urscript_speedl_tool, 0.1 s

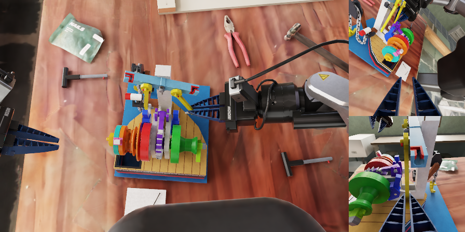R 47 626 264, -96 29 4, 4 0 100, 7. L -240 530 151, 86 51 -4, 31 -59 -75, 20. Camera 775, 0 93 37, 100 0 0

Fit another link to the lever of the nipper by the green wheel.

speedl(in_tool([-0.010, 0.004, 0.021, -0.01, 0.18, 0.01]), a=5) # right
rq_move(255) # right
speedl(in_tool([0.000, 0.000, 0.000, 0.00, 0.00, 0.00]), a=5) # left
rq_move(204) # left
